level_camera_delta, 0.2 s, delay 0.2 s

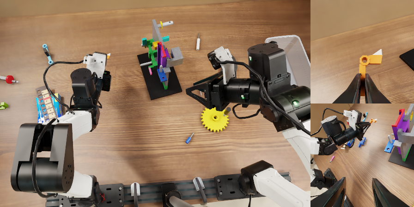R 95 585 273, -79 53 30, 58 50 64, 36. L -193 764 448, 5 37 93, 98 17 -12, 7. Camera 891, -1 93 37, 100 1 0

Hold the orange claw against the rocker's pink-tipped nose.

R471497497494493505499 L558448463522542507493
